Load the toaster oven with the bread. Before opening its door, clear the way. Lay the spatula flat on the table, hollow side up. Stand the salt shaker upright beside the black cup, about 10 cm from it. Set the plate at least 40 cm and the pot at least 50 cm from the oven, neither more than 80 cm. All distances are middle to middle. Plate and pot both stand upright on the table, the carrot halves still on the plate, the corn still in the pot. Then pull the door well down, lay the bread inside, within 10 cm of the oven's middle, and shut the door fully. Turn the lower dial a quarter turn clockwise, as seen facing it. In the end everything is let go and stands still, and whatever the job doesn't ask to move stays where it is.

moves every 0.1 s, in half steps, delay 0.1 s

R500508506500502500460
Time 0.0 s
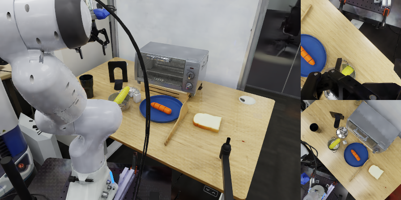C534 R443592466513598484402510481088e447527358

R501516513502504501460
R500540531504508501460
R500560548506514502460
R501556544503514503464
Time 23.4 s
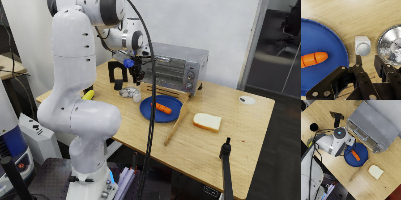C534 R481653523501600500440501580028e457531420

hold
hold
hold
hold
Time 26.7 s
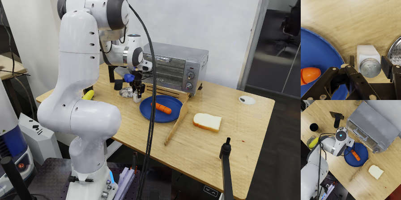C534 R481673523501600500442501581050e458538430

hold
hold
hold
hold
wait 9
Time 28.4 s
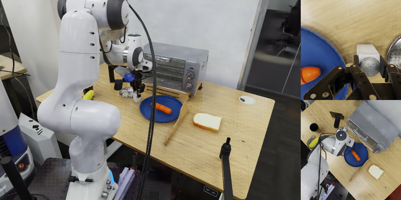C534 R481673523501600500442501581035e458538431

R500500500500500500467
R500500500500500500467
R500500500500500500467
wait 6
R500494500
R500488500
R491472502
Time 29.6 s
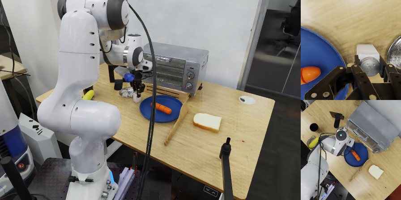C534 R481673523501600500442501581034e458538430

R481458501
R453450504
R430448508
R432460505
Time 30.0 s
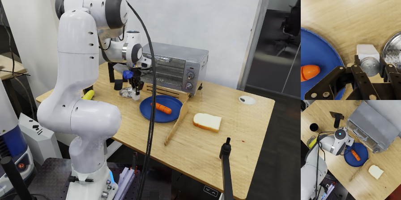C534 R477667524501600500442501582034e457536428

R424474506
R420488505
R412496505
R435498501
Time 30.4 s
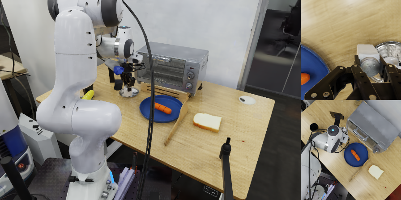C534 R464664526500600500442500582034e453535427

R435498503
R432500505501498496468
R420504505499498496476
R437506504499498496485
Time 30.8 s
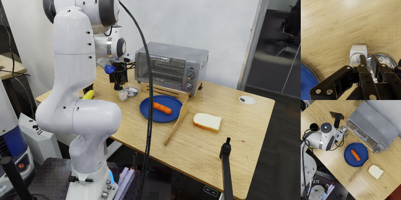C534 R455664527500600500442500582012e451534427

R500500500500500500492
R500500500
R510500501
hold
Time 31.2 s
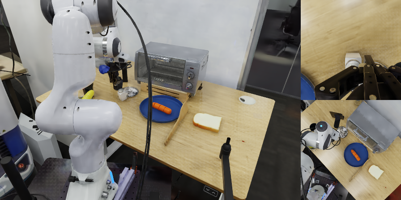C534 R450664527500600500443500582000e450534427

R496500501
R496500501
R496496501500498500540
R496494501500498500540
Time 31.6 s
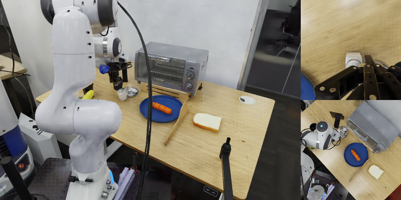C534 R450664527500600500443500582002e450534427

R501486498501498498540
R503478497503498497540
R513474491507498488533
R521472485512498480523
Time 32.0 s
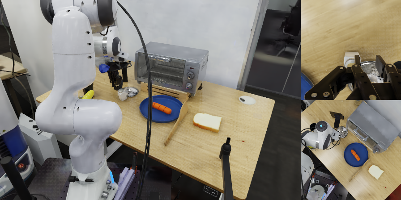C534 R450662527501600501443500582037e450534426

R527486478515498475513
R531500475520498472500
R529522479518498478500
R524538481515498483500
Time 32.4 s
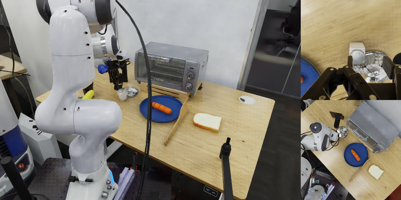C534 R454660526513599507442502582056e449532423

R516534488511498490500
R510534494508498494500
R506536502505498497500
R505538505
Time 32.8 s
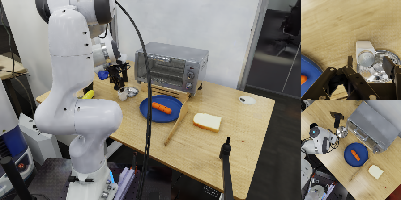C534 R457664524518598510442502582056e449532423

R504538507
R504536507
R504532509
R504530509
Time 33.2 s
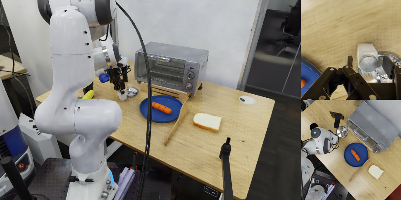C534 R457668524518598510442502582056e449533425

R504526509
R501524511
R501522511
R501518511
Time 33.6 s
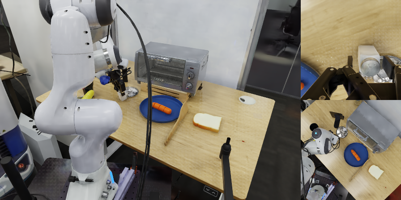C534 R457671524518598510442502582056e449534427

R501514511
R501510511
R501510511
R500508508
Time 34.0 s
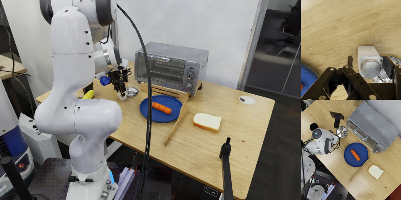C534 R458671525518598511442502581056e449535428

R500506506
R499504504
hold
hold
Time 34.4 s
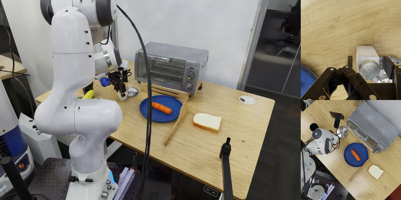C534 R458673525519598512441501581056e448536428

hold
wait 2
R501498498500500500460
R501498498500500500460
R501498498500500500460
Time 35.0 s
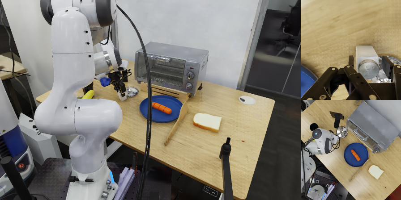C534 R458673526519598512441501581047e448536429

R501498498500500500460
R501498498500500500466
R501498498500500500467
R501498498500500500467
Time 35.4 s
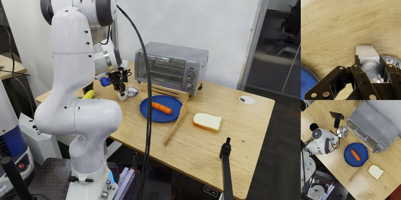C534 R458673526519598512441501581034e448536429

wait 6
R501494498
R501488498
R490474499499500502490
R482458499497500503490
R452454502494502509490
R424454504488500515490
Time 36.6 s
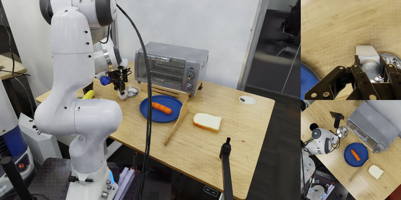C534 R457670526518597513442500581034e448535427

R429464504488498515490
R422484506487498517490
R421500508485498517490
R419510507485498517490
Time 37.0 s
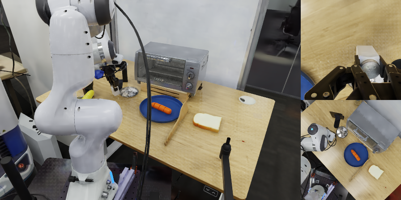C534 R447665527512599509443500582034e447534426

R435512510488496513490
R445522512488496513490
R454528510489498511490
R458532511489498511490
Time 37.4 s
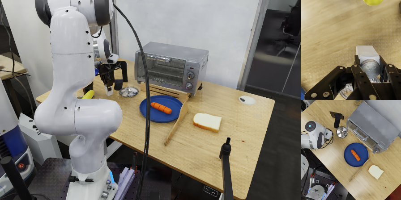C534 R439665528507600505443500582034e446535427

R460530510491498510490
R466524510492498508490
R473522507494496509490
R478522506494498507490
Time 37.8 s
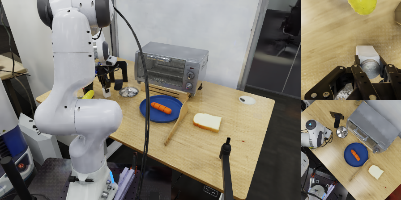C534 R435669529505600503443501582034e445537430

R480524505494498507490
R482524506494498507490
R482520506496498507490
R482518506496498507490
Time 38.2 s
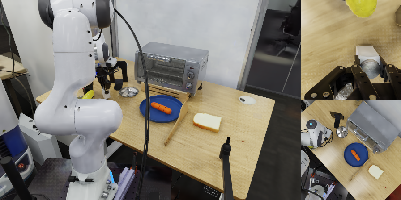C534 R435671528504600501443501582034e445538432

R483516508497496505490
R483514508498496506490
R483512508498496506490
R483510508498498506490
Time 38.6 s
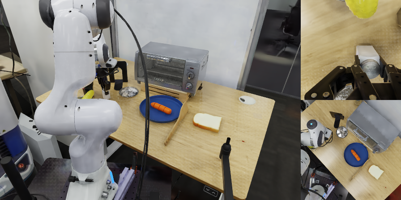C534 R434672528504600501443502582034e445539433

R483508508498498506490
R483508508498498506490
R483508508498498506490
R487508509498498506490
R492506506
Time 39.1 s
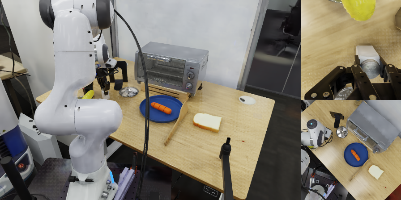C534 R433673529503600500442501582034e445539433

R497504503
hold
R502502499
R503502497
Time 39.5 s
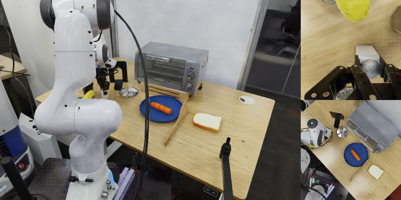C534 R432673530502600501442500581034e445540434

R503502497
R503502497
R503502497
R503502497498500499517
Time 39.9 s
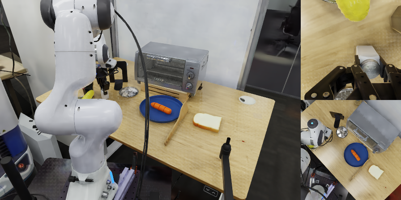C534 R432673530501600501442500581034e445540434

R503502497498500499517
R503502497498500499517
R501500498500500500509
R499496502
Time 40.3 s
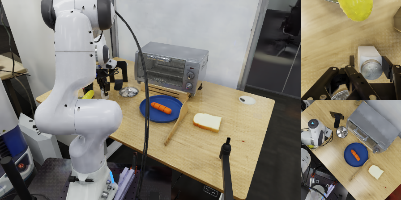C534 R433674529501600499442501581051e445540435

R498492501
R498492501
R498494499
R499494498
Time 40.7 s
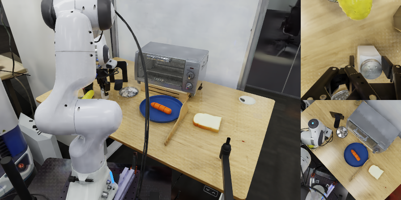C534 R433674530501600500442501581051e445540435

R499496498
R499496498
R499490498
R501486498
R501470496
R501456496
R507438489499498498500
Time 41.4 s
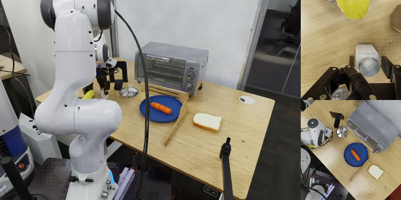C534 R432672530501600500442500581051e445539434

R512424485
R534428468497494497500
R552440452495492495500
R553462450495494495500
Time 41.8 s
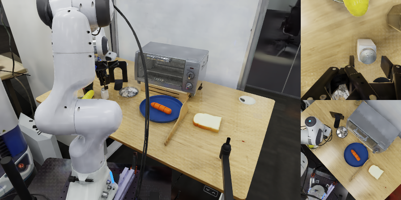C534 R435661528502600499440502580051e446535428

R566482441495492495500
R572496434494490492500
R582502427494488490500
R567502442496490491500
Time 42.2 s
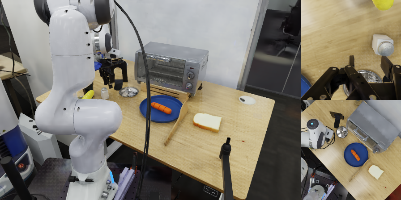C534 R442659522504600497437505578051e448532422

R568500440496490491500
R572500439496490491500
R580502433496488491500
R567500443496490491500
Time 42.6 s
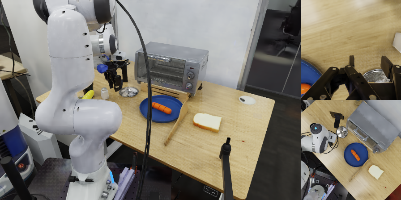C534 R452659515507600494434509574051e449530418

R569500442498490491500
R570500440498488491500
R580502434496486491500
R564502447498488491500
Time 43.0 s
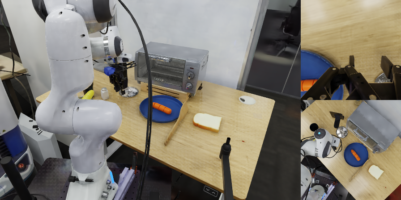C534 R461660507510599492430513571051e451528414

R566502447498488491500
R569502444498488491500
R577502438499486489500
R563502451500490492500
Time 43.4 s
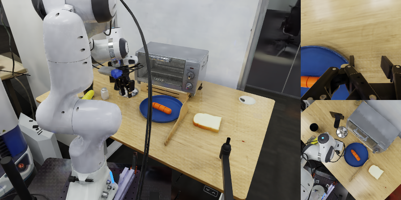C534 R471660500514598489427518566051e452527410

R563502449500490492500
R566502447500488492500
R576504442500486492500
R561504452502488494500
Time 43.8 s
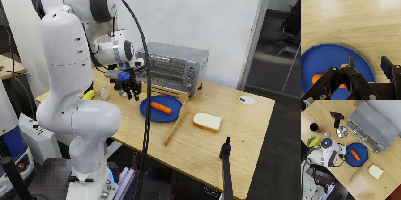C534 R481661491519597487425523562051e454526406

R563502451502488494500
R564502447500486492500
R574504441500484492500
R558504453502488492500
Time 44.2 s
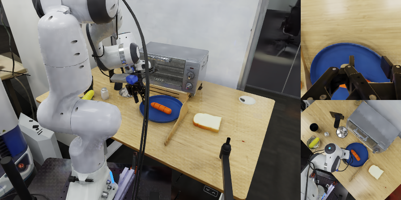C534 R490661485521597486423526558051e455525403

R559504452502488494500
R562502448500486492500
R571502443498486491500
R556502455500488494500
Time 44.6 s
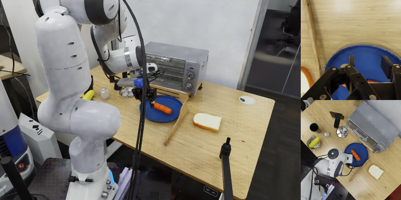C534 R499662477525595484421530553051e456524400

R556504453502488494500
R561504452502486494500
R566504447500484492500
R554504454502488494500
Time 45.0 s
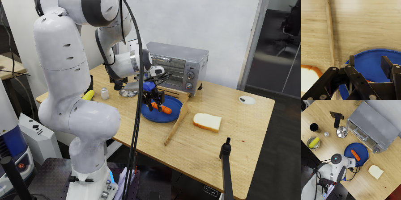C534 R509662470529594483419533548051e457524398

R546504461502488494500
R537502469501488496500
R533502471501490496500
R530502475503490497500
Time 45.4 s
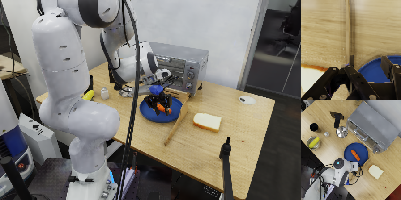C534 R516662464532593482418536544051e458524396

R524502480503492497500
R519502482503492497500
R511502489504494499500
R511502490504494499500
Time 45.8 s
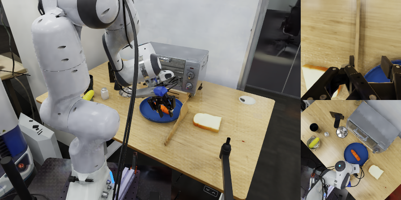C534 R520663461533592482418538542051e459524395

R511502490504492499500
R514502487505492497500
R514502487505492497500
R509502490504494499500
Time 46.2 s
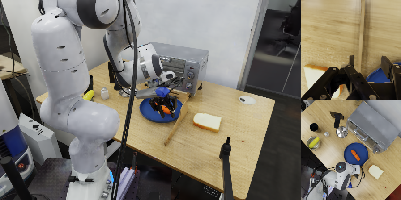C534 R522663459534592482417539541051e459524395

R503502495504496499500
R501500498504496499500
R500500500504496499500
R500500500504496499500
R501508496504494499482
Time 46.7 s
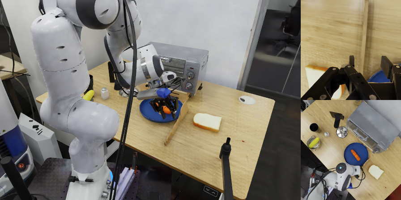C534 R523663458535592482417539540051e459524395

R504516493504494499482
R510534486504496499485
R515550483
R514546487
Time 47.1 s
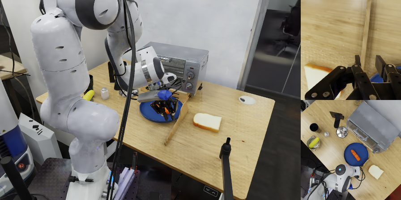C534 R524665457536592486416538538032e460524395

R513552489500500500500
R514552495
R515552498
R517548498
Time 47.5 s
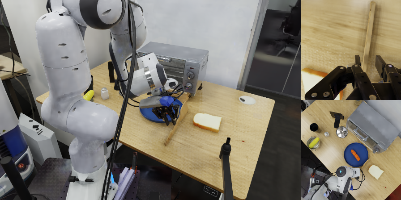C534 R525671454535592486415538537032e462525399

R516536502
R517532505
R517528507
R517528507
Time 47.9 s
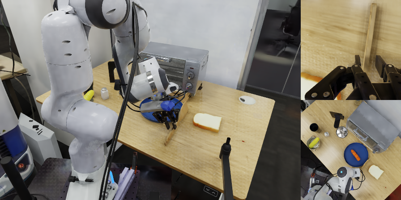C534 R526675453535593486415538537032e465526402

R517530507
R515526506
R514524508
R514522508
